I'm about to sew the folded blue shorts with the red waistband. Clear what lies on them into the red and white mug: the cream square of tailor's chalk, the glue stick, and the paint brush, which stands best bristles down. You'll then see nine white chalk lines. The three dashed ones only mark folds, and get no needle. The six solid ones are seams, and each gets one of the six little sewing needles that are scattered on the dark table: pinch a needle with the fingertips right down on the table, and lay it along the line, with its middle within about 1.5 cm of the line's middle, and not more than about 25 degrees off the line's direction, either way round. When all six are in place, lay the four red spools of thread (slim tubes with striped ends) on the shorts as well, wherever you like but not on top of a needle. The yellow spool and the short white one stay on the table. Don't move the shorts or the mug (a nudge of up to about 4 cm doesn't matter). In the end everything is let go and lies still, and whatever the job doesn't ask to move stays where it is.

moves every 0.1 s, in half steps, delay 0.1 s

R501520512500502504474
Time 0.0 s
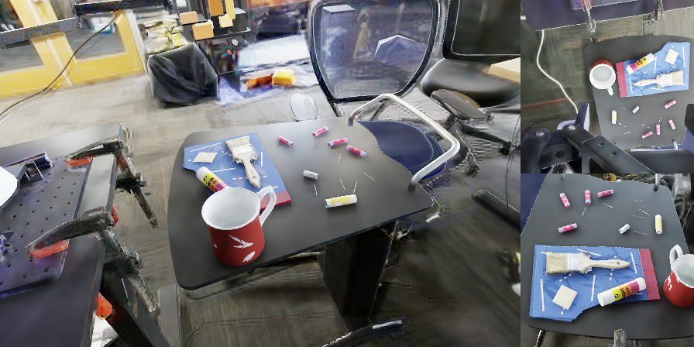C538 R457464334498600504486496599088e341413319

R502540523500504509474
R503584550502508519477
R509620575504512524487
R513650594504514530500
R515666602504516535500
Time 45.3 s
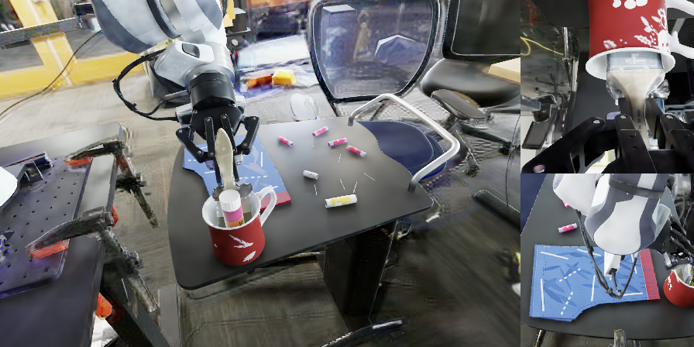C538 R481569336515556418598499517021e427424365

hold
R501500498500500500514
R501500498500500500514
R500500500500500500514
R500498500500500500507
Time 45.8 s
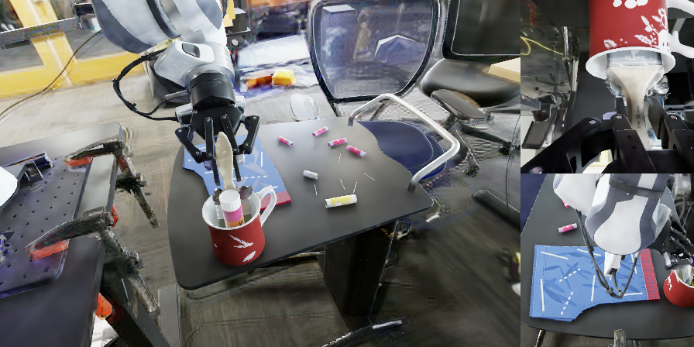C538 R481569336515556418598500517030e427424365

R498486519e480494515
R494472537e467486518
R488442578
R483416613
R527432618522502499500
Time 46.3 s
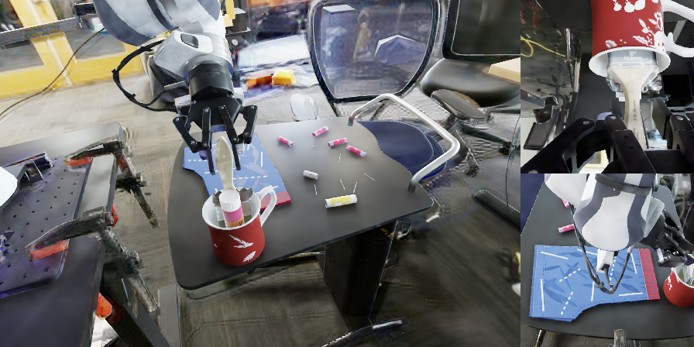C538 R479566342514557419599500517034e424422365

R573458613544506501500
R622508579567510503500
R653550551582514505500
R662590527585518506500e594542455
R659618519585520506500e621572457
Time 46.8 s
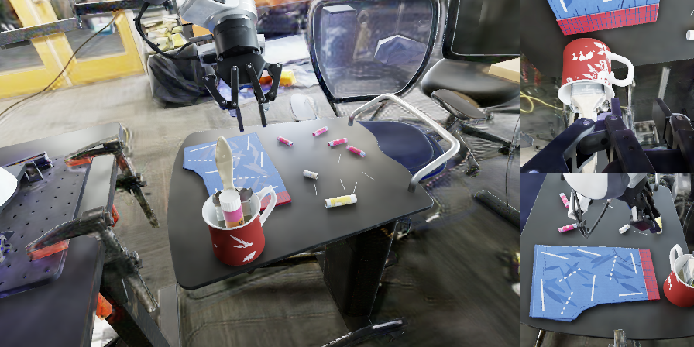C538 R494563362510583445599496512034e422418359

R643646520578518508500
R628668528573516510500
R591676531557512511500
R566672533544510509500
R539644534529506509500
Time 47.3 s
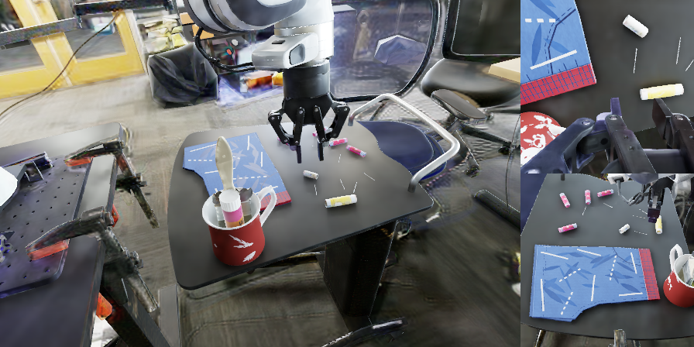C538 R517584362503599489600497500034e441430348

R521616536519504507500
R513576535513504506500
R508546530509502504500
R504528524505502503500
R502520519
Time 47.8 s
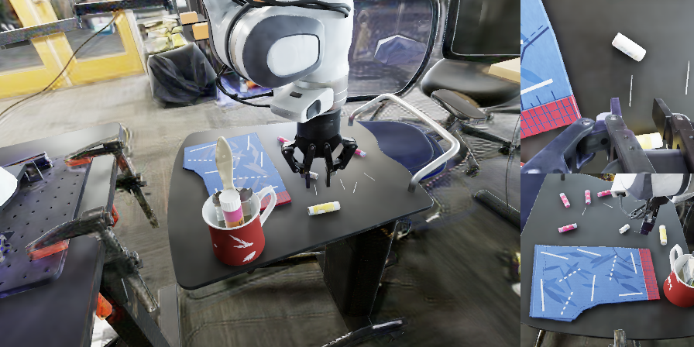C538 R520598364501600498600499498034e452443343

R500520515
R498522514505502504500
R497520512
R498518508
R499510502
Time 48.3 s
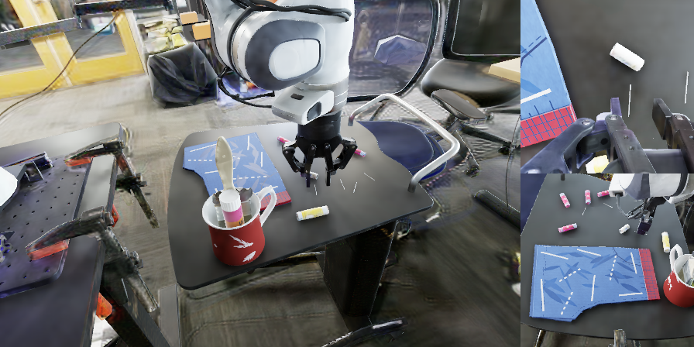C538 R520600366501600500600500498034e453444343

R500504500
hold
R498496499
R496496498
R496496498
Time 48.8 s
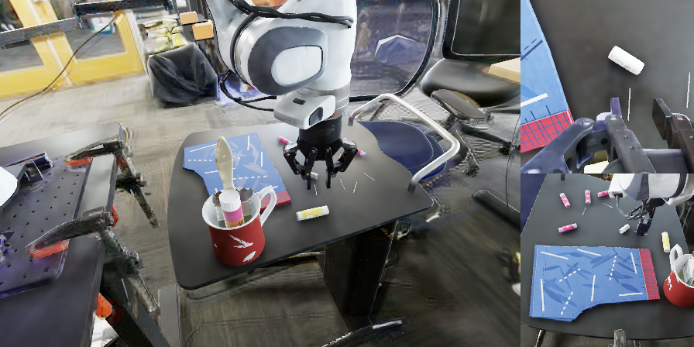C538 R521601366500600501600500497034e454446342

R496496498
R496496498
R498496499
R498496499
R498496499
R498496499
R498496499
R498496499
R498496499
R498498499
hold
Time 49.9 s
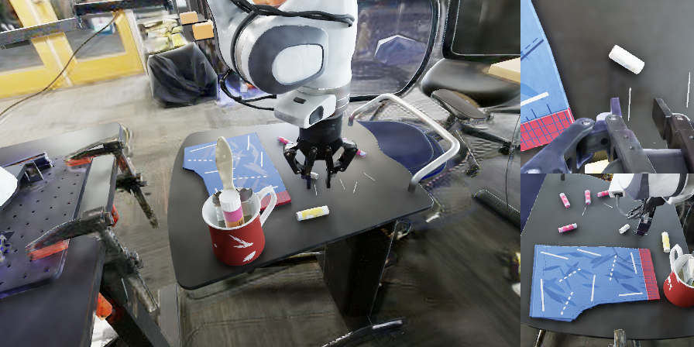C538 R521601366500600500600501497034e453445342

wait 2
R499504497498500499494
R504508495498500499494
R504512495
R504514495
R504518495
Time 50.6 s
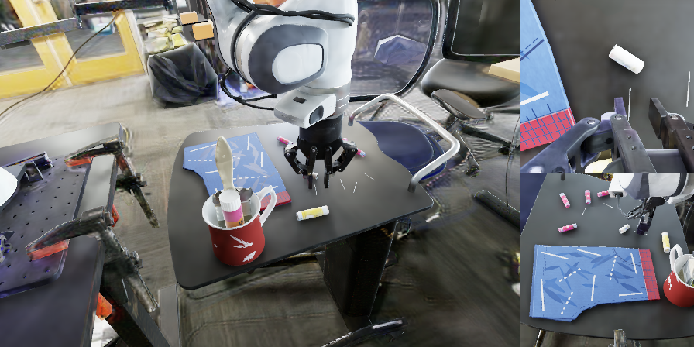C538 R521601366499600500600501497027e453445342

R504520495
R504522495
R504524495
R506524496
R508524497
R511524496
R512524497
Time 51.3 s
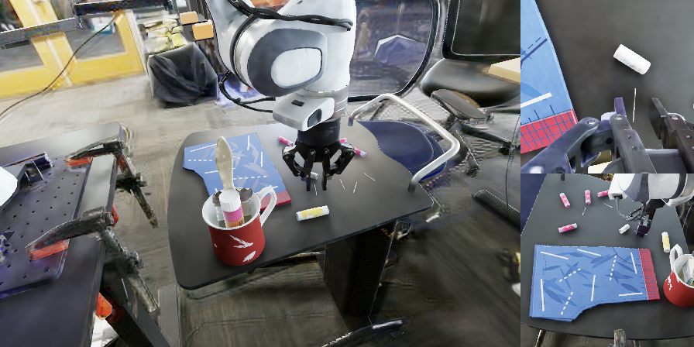C538 R520602366498600500600502497027e454446342

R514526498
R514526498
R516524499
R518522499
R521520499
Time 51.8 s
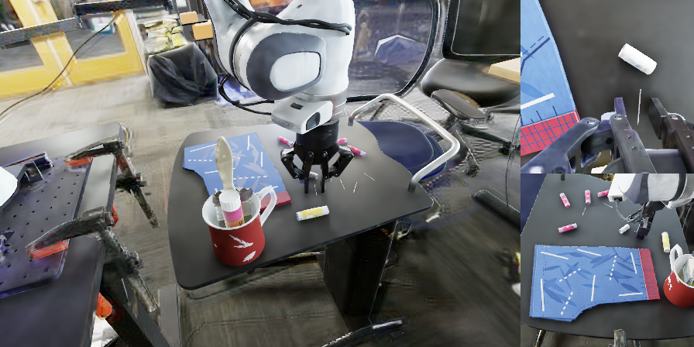C538 R519604366498600500600502497027e454447342

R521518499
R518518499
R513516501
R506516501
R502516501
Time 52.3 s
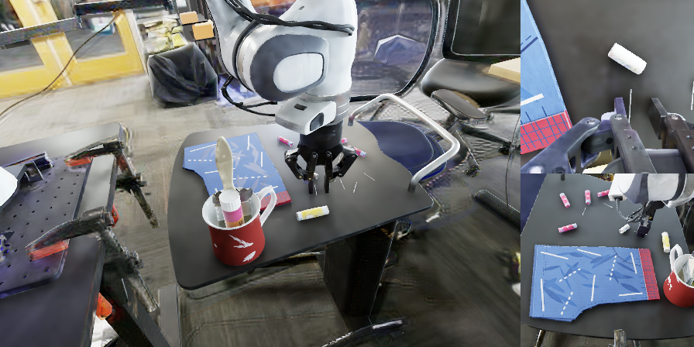C538 R521604366500600500600500498027e454448343

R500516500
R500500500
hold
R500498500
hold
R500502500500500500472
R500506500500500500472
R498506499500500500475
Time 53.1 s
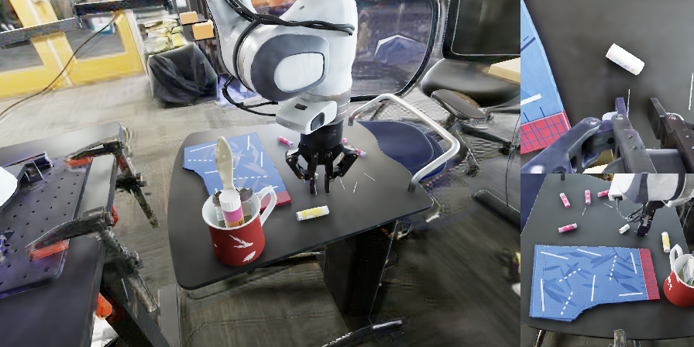C538 R522604366500600500600500498021e454448343

R494500499500500500484
R492494498499500502493e496492498
R489494499
R489494499
R489494499
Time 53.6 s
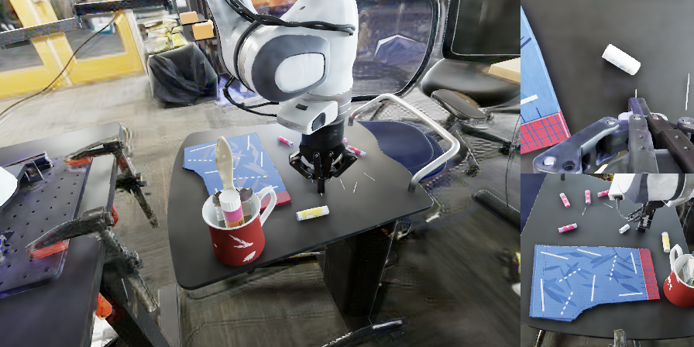C538 R522604366501600500600499498001e454447343

R487474499
R487452499
R450428499499492502499
R412404499499482502499
R359412496499472502499
R322428494501464503499
R297448492502460501499
R289460490502458501499
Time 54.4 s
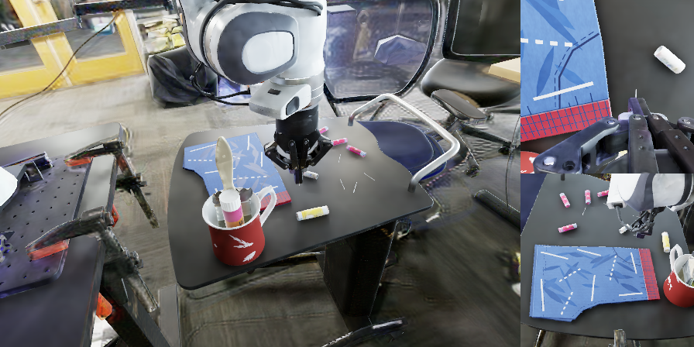C538 R507597367500600499599500511001e448437343

R303464488500460500499
R322466488500464500499
R364478490501472498499
R396494491501478498499
R435502492501484498499
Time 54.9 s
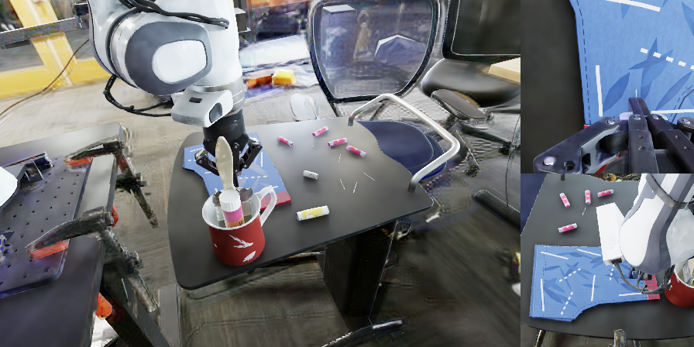C538 R476597366499600500595501532001e441429348

R463506494501490498499
R482510496501494498499
R491514496
R493510497
R496504498
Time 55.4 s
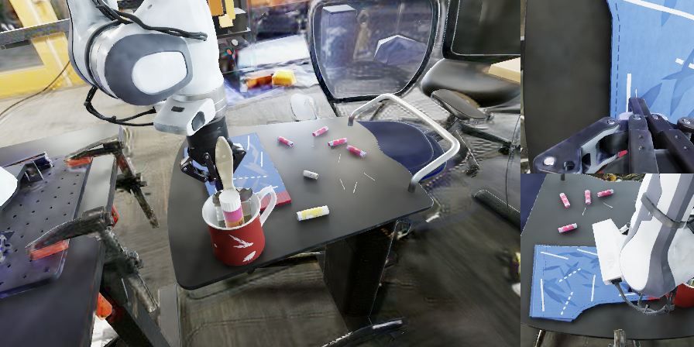C538 R469599365499600499593501536001e441431352

hold
R501494503
R501492503
R499492502
R499492502
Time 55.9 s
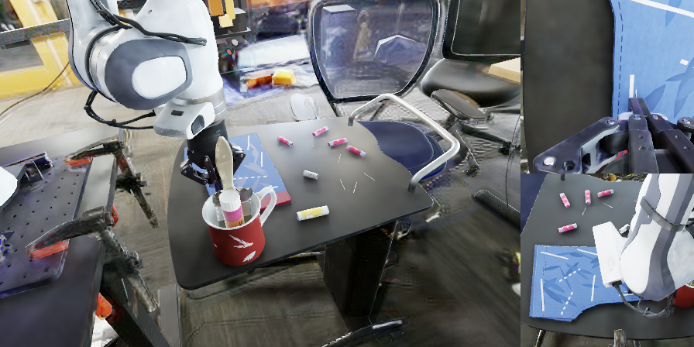C538 R469600365499600499593501537001e442432353

R498494499
R498494499
R496494498
R496494498
R496494498
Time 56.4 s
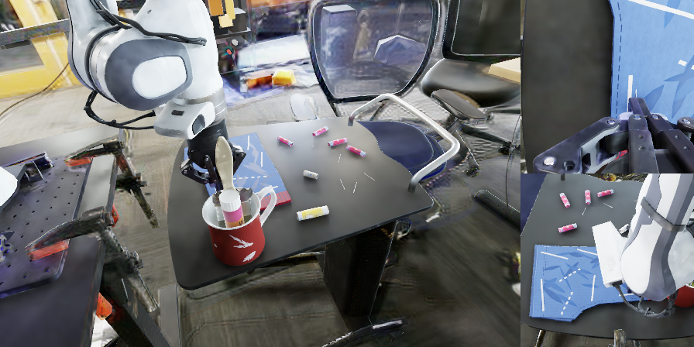C538 R470600365500600500593500538001e442432353

R496494498
R496494498
R498496499
hold
hold
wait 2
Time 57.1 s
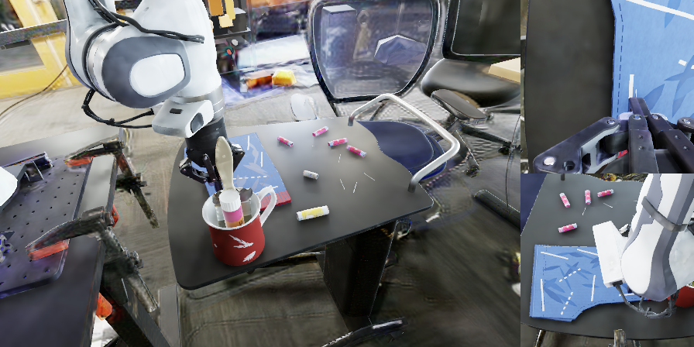C538 R469599365500600500593500538001e441431353

hold
R500498500500500500527
R500496500500500500527
R506476501500500500525
R513456501500502500516
R559450505500508500508
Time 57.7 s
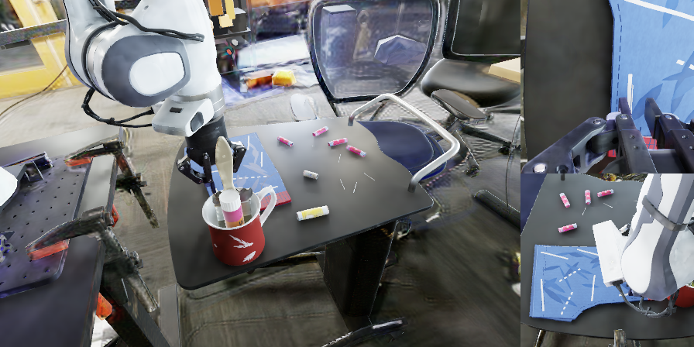C538 R470598365500600500593500538023e441430352

R603450510499516502500
R650464514499522502500
R680482520499526502500
R692500527501528503500
R693516536502530505500
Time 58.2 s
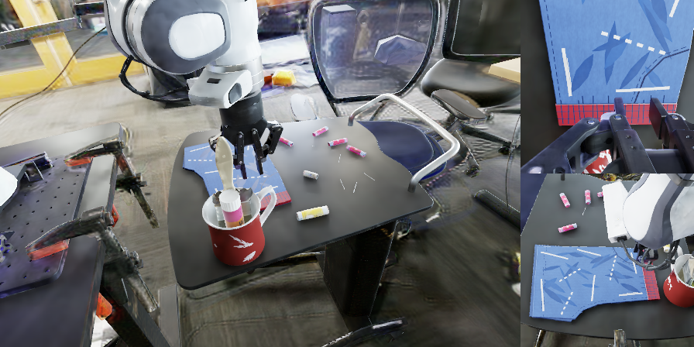C538 R491589366502600499596498528028e440427344

R688528541504528506500
R685536544506528507500
R664548541506526507500e574612517
R645558539506522505500e570616521
R600570536505516504500
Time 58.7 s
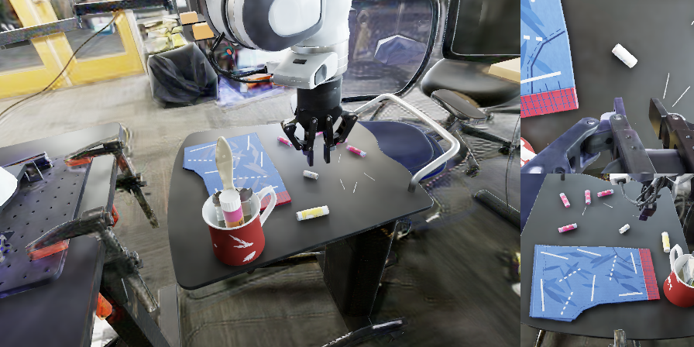C538 R523588369502600498599498512028e448437342

R565576530502510505500
R533566524502506505500
R519548520502506505500
R512530517502504505500
R508518515502504505500
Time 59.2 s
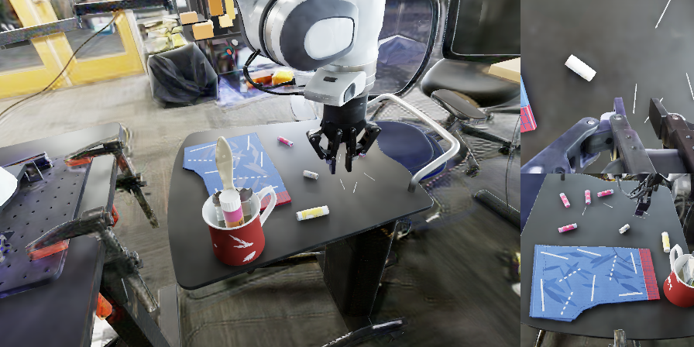C538 R533596371501600499600499508028e454447344

R507514514502504505500
R504514515502504505500
R502516514
R502514510
R500510504
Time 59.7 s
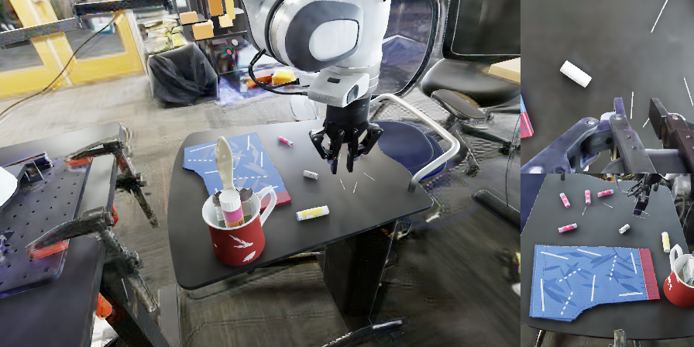C538 R534597372500600500600500506028e455449345

hold
hold
R501496498
R499494497
R499496497
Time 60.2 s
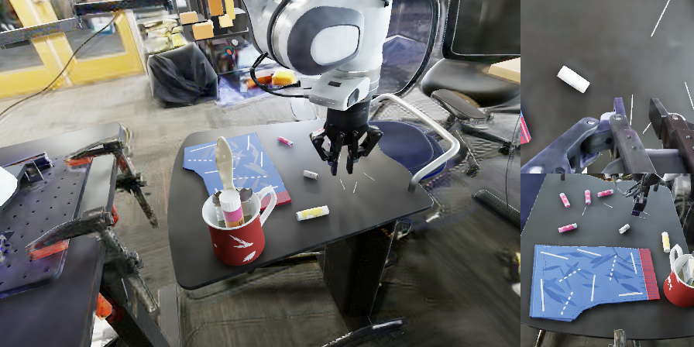C538 R534598373499600500600501506028e456451345

R497496497
R496496498
R496496498
R496496498
R496496498
R496496498
R496496498
R496496498
R496496498
R496496498
R496498498
R496500498
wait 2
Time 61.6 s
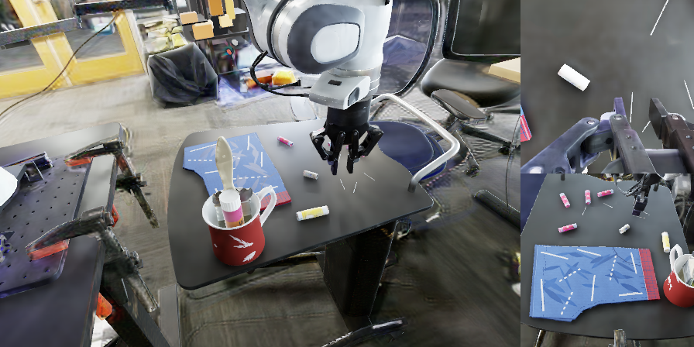C538 R534598373499600500600501506028e455451345

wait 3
R502506501
R504512502
R504514502
R504520502
R504526500
R506528501
R506528501
R510528502
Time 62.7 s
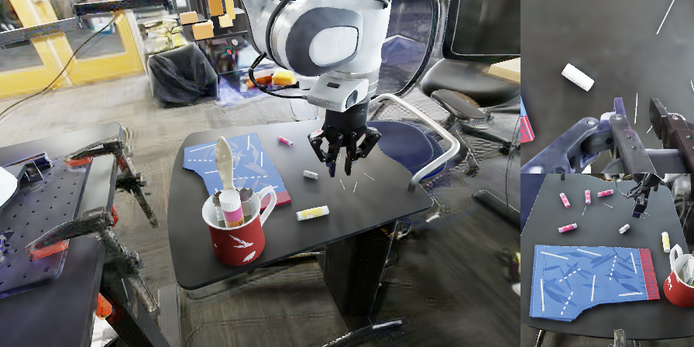C538 R533599372498600500600502506028e455451345

R512526503
R514526504
R516526503
R518526504
R520526505
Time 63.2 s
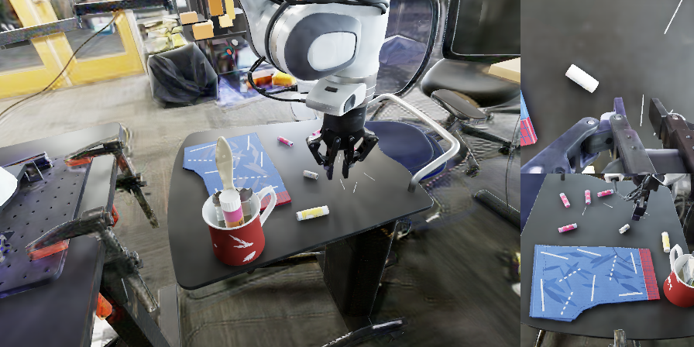C538 R532600372497600500600503506028e456452345

R520526505
R522528504501500494500
R522528504501500494500
R522526504
R522524504
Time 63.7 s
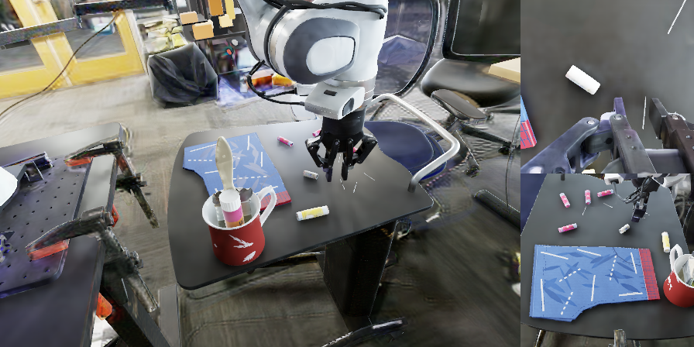C538 R531602372497600500600503506028e456452345

R522520506
R523520506
R520518505
R514514502
R508508502
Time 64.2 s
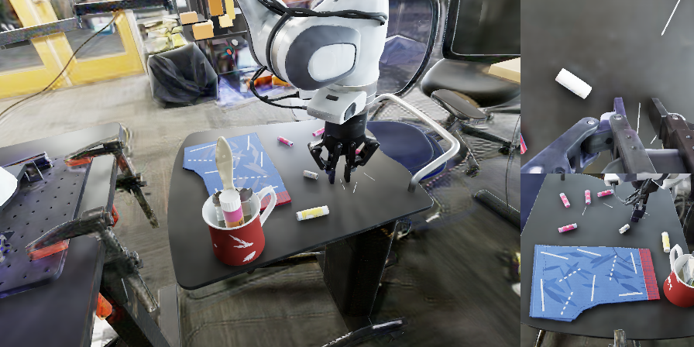C538 R534604372499600501600501506028e457454345

R504506502
R499506502
R500500500
hold
hold
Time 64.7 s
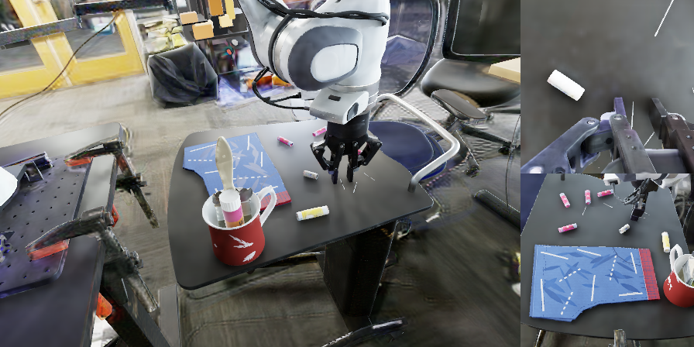C538 R535604373500600500600500506028e457455346

hold
R498504499500500500472
R498508499500500500472
R498508499500500500475
R496502498500500500485
R494502499499500502493
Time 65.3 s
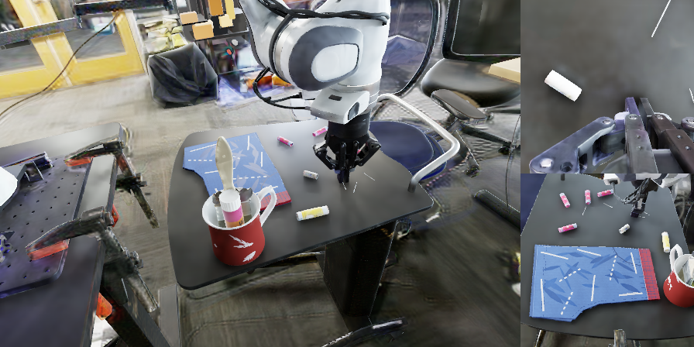C538 R536604373501600500600499506004e457455346

R490502498
R490502498
R490502498
R487476499
R487452500
R444432527499502502500
R400414553499506502500
R348422581500508504500
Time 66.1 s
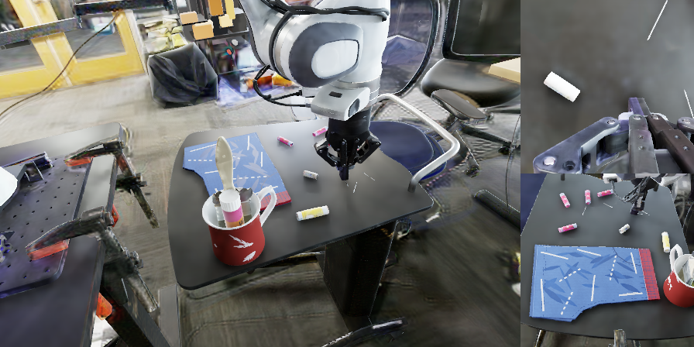C538 R535602375501600500600499507001e456454347

R312436596500512504500
R300452594498514504500
R300462584499514502500
R332478559497514501500
R363490538497514501500
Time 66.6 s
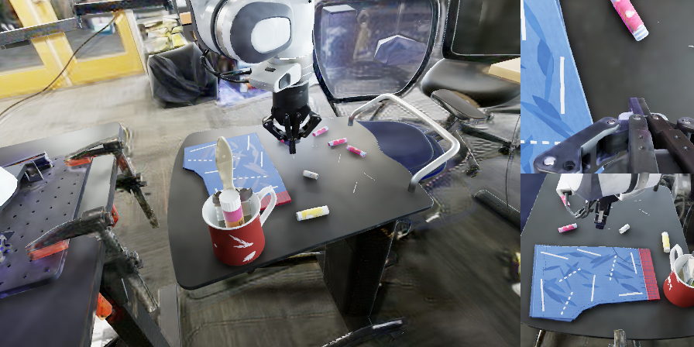C538 R507597396500600501600500504001e447442358

R410498513497512501500
R444504496500510500500
R471504487500510500500
R483508485500508500500e494498508
R485504489500508500500e494496508
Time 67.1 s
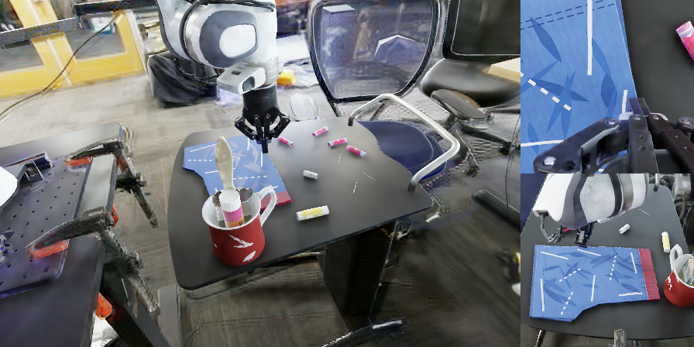C538 R494600401500600500600500502001e443440364

R485500493500508500500
R486494498
R487490499
R488488497
R488488497
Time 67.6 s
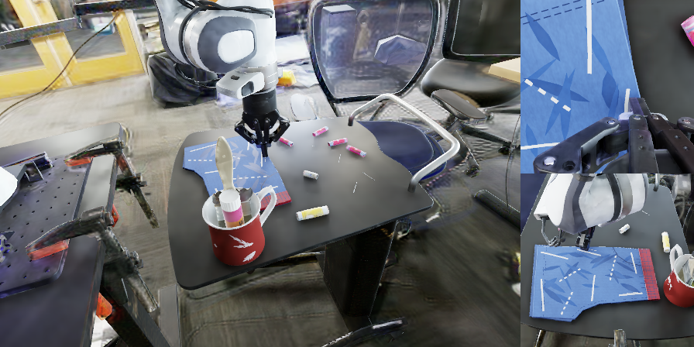C538 R493602400500600500600500500001e443441365

R488488497
R489488495
R491488496
R493488497
R496490498
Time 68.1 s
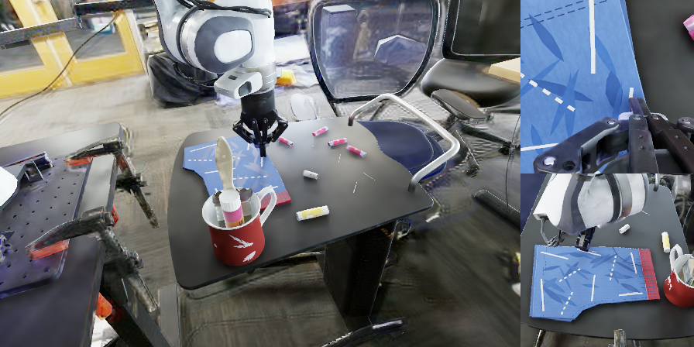C538 R492601400500600500600500498001e442440365

R498494499
hold
hold
hold
hold
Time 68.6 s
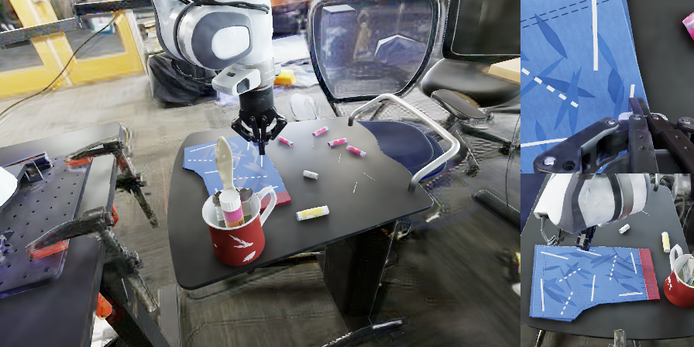C538 R492600399500600500600500498001e442439365

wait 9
R502502501500498500528
R502500501500498500528
R507478499500498500525
R513458495500496500516
R559450477500484500508
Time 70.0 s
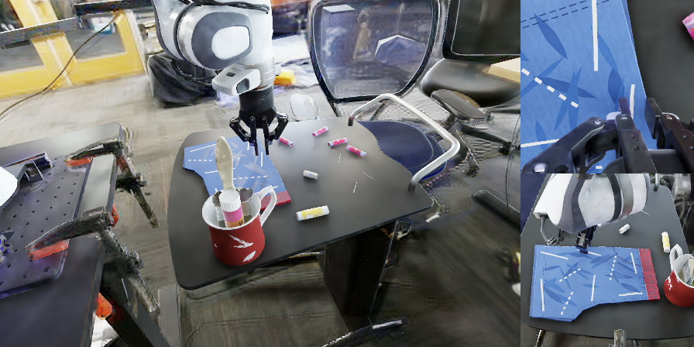C538 R492600399500600500600500498023e442439364

R602446457499474502500
R644456437499462502500
R669472426501456503500
R678488426504452502500
R680504431504450502500
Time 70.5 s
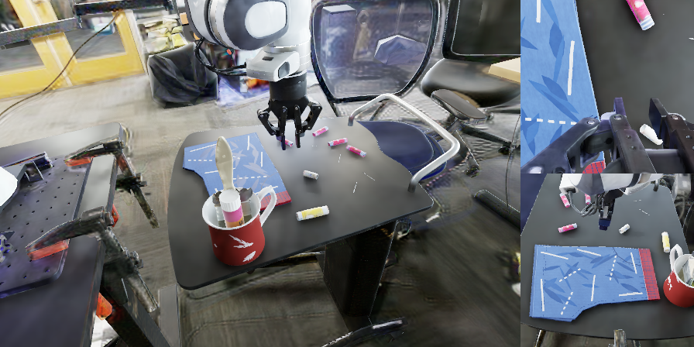C538 R512591390500600498599500513028e445439356

R675516440504450502500
R675520447503450503500
R654532459503456503500
R637544466504464502500
R597556481504474502500
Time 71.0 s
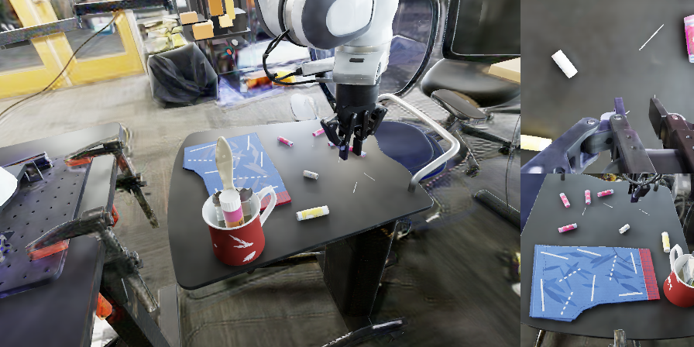C538 R541592377500600498592501539028e455451346

R563562492504482502500
R537548502504488502500
R524528505504490500500
R519510502504492500500
R516498499504492500500
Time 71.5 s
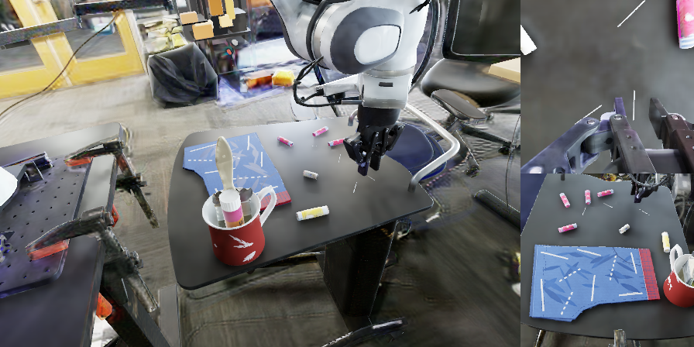C538 R549601375499600498589501545028e460464345

R515494496504494500500e502506496
R511494496504494502500e502504496
R506498496
R503500497
hold
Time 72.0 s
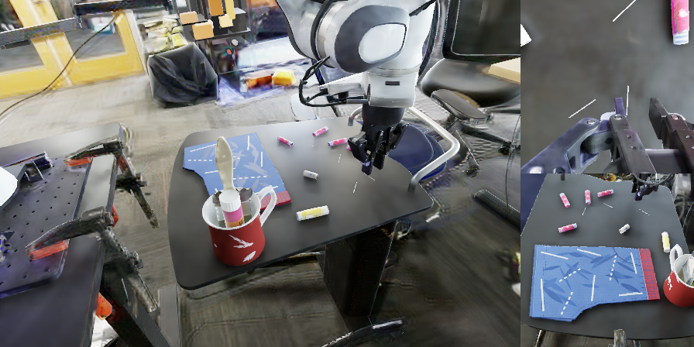C538 R551600375500600499588501548028e460465345

R498502504
R498502504
hold
hold
hold
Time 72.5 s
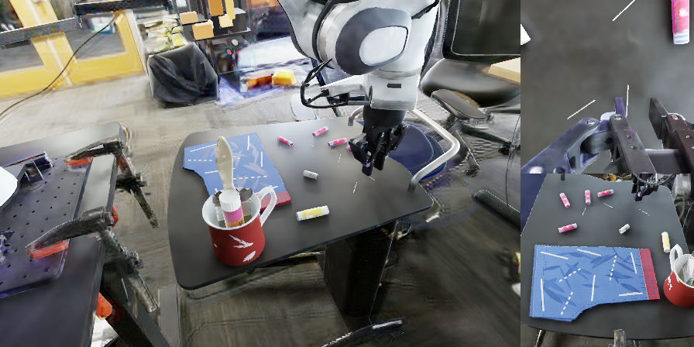C538 R551600375499600500588501548028e460465344

hold
R500504500
R499508502
R499512502
R501516503
R502516501
R504514502
R504512502
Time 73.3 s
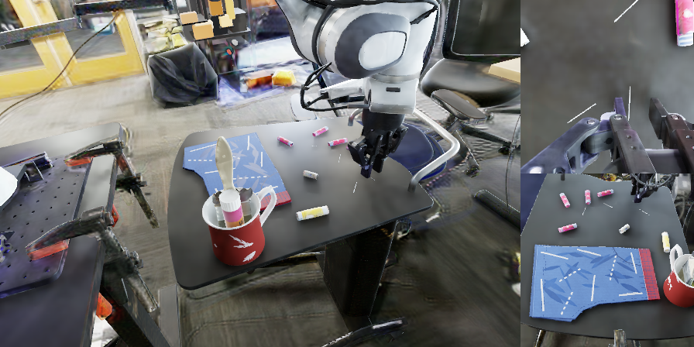C538 R551602375498600500588501548028e461467344

R504510502
R504510502
R504510502
R504510502
R504510502
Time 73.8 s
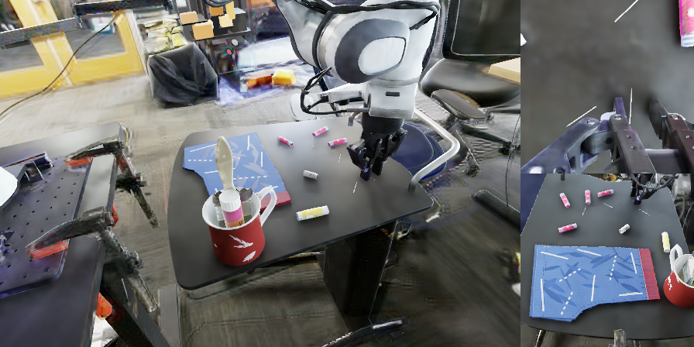C538 R551604375498600501588501547028e461468344

R504512502
R504514502
R504514502
R500500500
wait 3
R500504500500500500472
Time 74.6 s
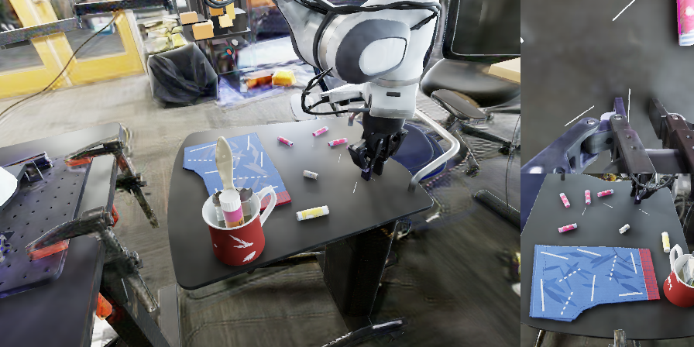C538 R551604375498600501588501547028e461468344

R500508500500500500472
R498508499500500500475
R498508499500500500485
R498508499500500500493
R498508499
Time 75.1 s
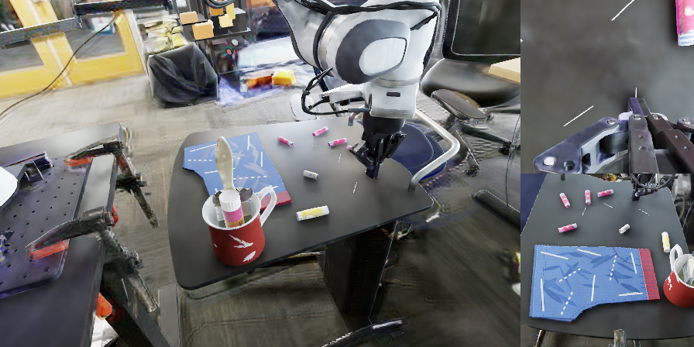C538 R552604375499600501588501547001e461468344

R498508499
R498508499
R496484498
R494462499500498500499
R451440492492468498499
R407420488486436496499
R353424480476404495499
R310436476470384497499
R283450470466372502499
